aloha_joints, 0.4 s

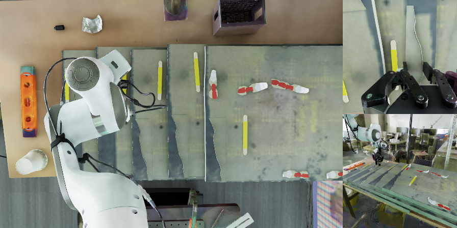R joints 11 36 6 -97 -3 133 21, 643 193 70, -3 2 -100, 7 100 2, 38. Camera 614 9 1046, -6 -1 -100, 2 -100 1
[0.191, 0.636, 0.103, -1.699, -0.045, 2.322, 0.371, 0.43]

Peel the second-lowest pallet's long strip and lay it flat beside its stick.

[0.208, 0.685, 0.085, -1.675, -0.071, 2.365, 0.390, 0.00]
